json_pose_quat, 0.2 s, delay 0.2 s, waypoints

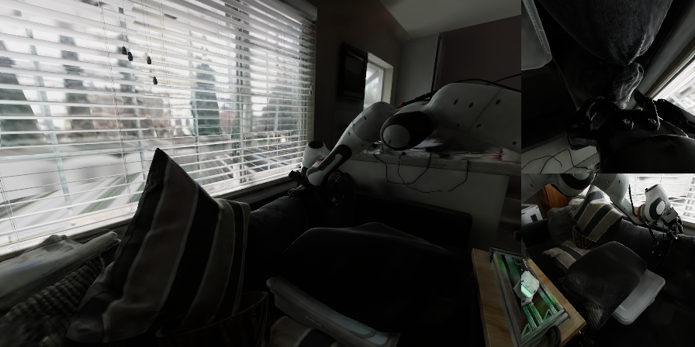R 832 -316 506, 44 -43 -79, 89 13 43, 63. Camera 218 712 858, 66 -72 -22, -74 -67 -2
{"arm": {"position": [0.832, -0.316, 0.506], "rotation": [0.327, 0.660, 0.676, 0.000], "gripper": 0.063}}

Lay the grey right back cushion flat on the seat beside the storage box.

{"arm": {"position": [0.844, -0.331, 0.489], "rotation": [0.319, 0.664, 0.676, 0.001]}}
